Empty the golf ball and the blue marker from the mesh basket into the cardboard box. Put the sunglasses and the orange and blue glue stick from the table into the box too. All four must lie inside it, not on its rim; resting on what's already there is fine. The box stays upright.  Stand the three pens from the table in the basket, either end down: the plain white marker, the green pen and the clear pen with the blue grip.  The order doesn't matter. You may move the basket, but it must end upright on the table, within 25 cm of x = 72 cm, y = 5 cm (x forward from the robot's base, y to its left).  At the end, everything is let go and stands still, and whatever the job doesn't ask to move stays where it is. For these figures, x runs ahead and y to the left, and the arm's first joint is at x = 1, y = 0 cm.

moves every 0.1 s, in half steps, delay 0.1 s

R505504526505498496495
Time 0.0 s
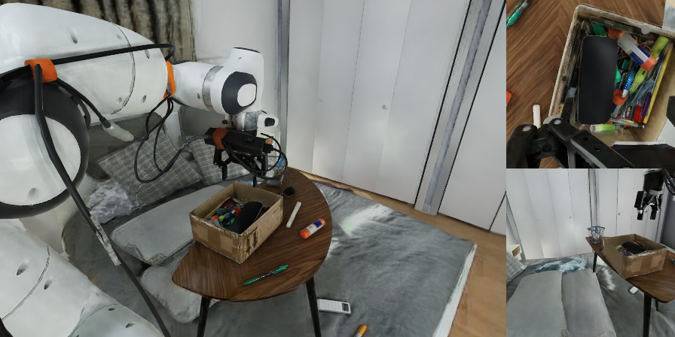C528 R482597410488599501406489532088e433520303

R509510554510498493495
R514514578513496490489
R514518591513496490494
R515518596513496490489
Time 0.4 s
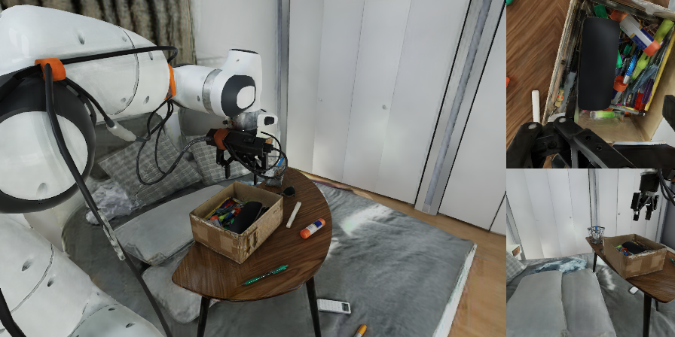C528 R484598417492599507405490531080e433520305

R520514600513496490494
R522512601513498490488
R523510602513498490492
R523510602513498490488
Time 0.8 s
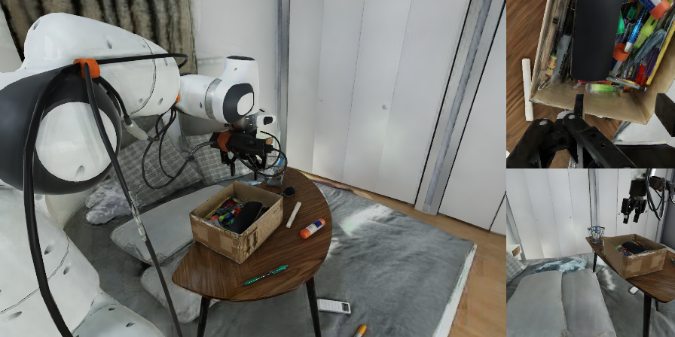C528 R486601430496599515404492528068e436520312

R526510602511498488495
R526512602511498488489
R525512604512498487494
R525512604512500487488
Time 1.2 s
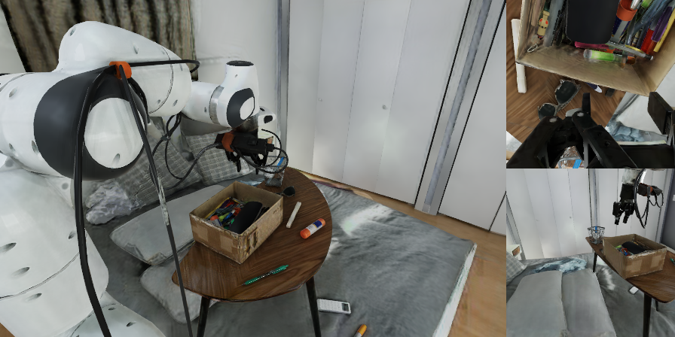C528 R489603443501597522403495525057e440521319

R525512604512500487492
R525512604512498487490
R525512606514498488495
R525512606514498488492
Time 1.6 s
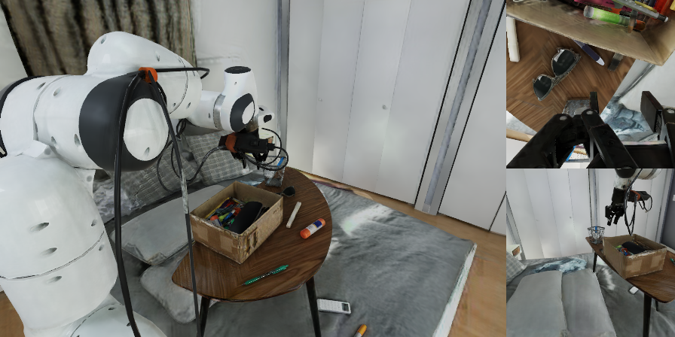C528 R491606455506596529403498524046e443523326

R525514606514498488500
R525516606514498488493
R525516606515498486500
R525518606515498486494
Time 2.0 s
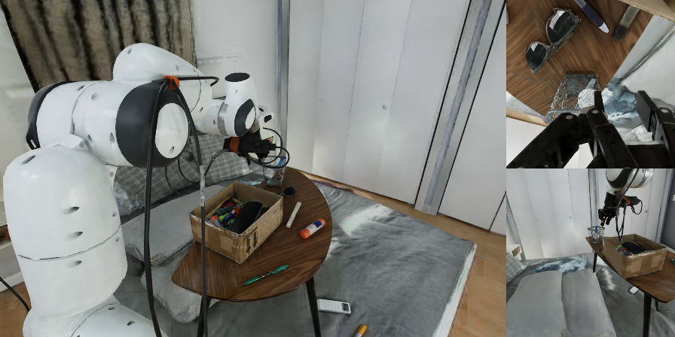C528 R494608471511592537403502522036e447526336

R525518606515498486500
R525518606515498486495
R526518605517500488500
R522512581512500491500
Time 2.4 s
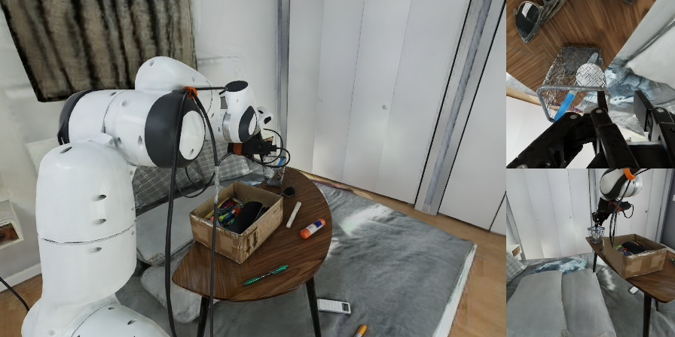C528 R497612484516588545402507521031e450531344

R520510573509500492500
R521506566509500492500
R520502563509500492500
R518504556509500492500
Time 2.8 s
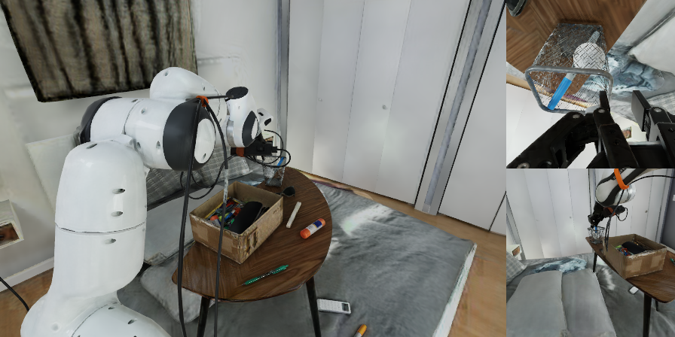C528 R499614493518585550402508520029e453535350

R516502542506502492500
R514506535505502494500
R513508530504502495500
R512508527504502495500
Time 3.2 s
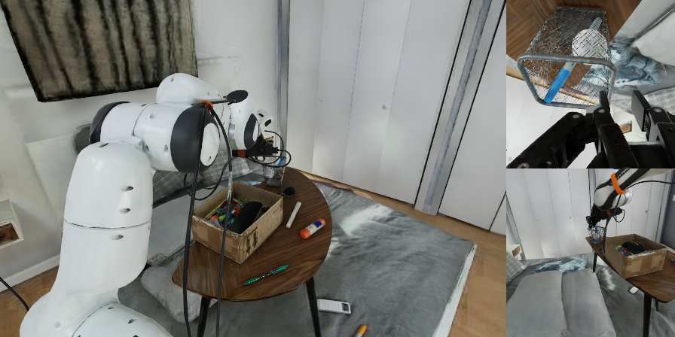C528 R500615498519583552403510520029e454538354

R512510527504502495500
R512510527502502494500
R511512526502500494500
R510508523
